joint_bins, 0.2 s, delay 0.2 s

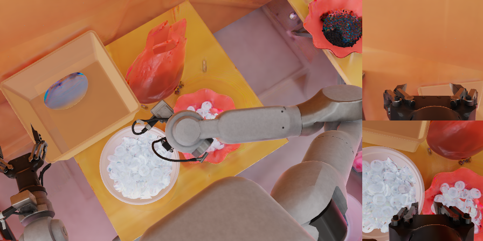R joints -37 42 -26 123 124 -40 86, 325 -148 139, 18 1 -98, 19 -98 3, 31. L joints 75 -73 -26 -117 -17 24 -1, 539 187 287, 95 -19 -25, -19 -98 1, 88. Camera 96 -15 1394, 20 -14 -97, -57 -82 0

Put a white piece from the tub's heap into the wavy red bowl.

156 137 103 114 151 129 126 92 128 128 128 128 128 128 128 255
